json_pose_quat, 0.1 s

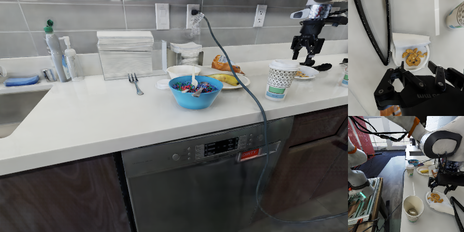R 560 -268 78, -1 -2 -100, -89 45 0, 76. Camera 197 662 248, 73 -46 -50, -54 -84 0
{"arm": {"position": [0.560, -0.268, 0.078], "rotation": [0.010, 0.524, -0.852, 0.007], "gripper": 0.076}}

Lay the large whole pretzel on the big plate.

{"arm": {"position": [0.565, -0.254, 0.076], "rotation": [-0.001, 0.542, -0.840, -0.002]}}
